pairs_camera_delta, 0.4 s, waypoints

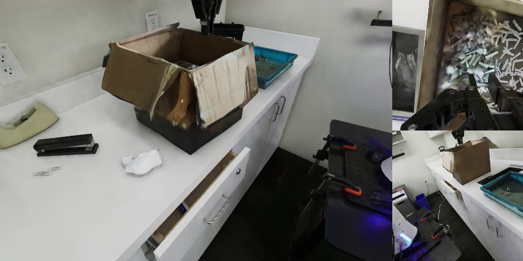R 32 -279 553, 0 76 65, -50 56 -66, 22. Camera 439, -1 -76 -64

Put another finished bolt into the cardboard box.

position x=-19 y=+13 z=+3 rotation rx=-0.2 ry=+0.4 rz=-0.2 grip=-22
